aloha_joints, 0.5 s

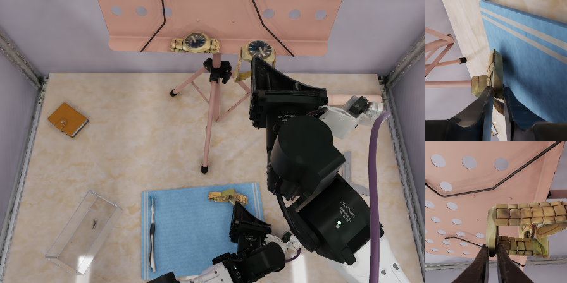R joints 37 97 115 -22 41 90, 443 -80 516, 100 -7 -5, -5 -1 -100, 11. L joints -66 131 71 17 -48 58, 323 -76 31, 87 -16 -46, -44 12 -89, 11. Camera 148 -6 929, 38 0 -92, 0 -100 -1
[-1.159, 2.280, 1.242, 0.289, -0.832, 1.015, 0.12, 0.648, 1.688, 2.011, -0.385, 0.719, 1.577, 0.12]

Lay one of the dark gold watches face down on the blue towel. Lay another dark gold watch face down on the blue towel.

[-1.164, 2.288, 1.252, 0.312, -0.850, 1.015, 0.00, 0.648, 1.688, 2.011, -0.385, 0.719, 1.577, 0.00]
